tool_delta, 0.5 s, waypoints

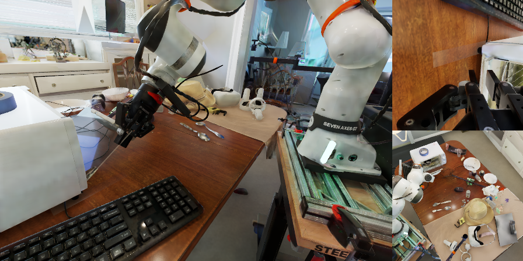R -180 252 450, -40 72 -56, -47 -69 -55, 19. Camera 356, 3 42 91, 100 -8 0

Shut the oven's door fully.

R489601489545494500500
